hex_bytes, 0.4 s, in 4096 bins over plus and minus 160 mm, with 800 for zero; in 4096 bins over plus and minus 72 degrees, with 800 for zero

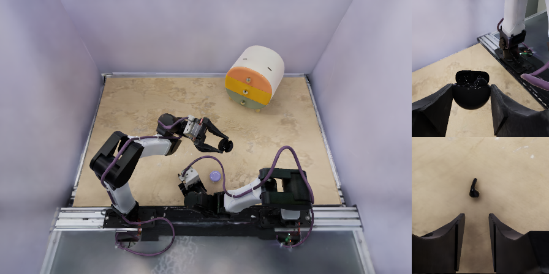R -70 915 286, -53 43 74, 81 -2 59, 32. L 62 719 372, 91 -10 -41, -37 26 -89, 49. Camera 951, 1 87 49, 100 -1 0

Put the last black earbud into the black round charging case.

8018018038038077FA9F9800800800800800800EFA
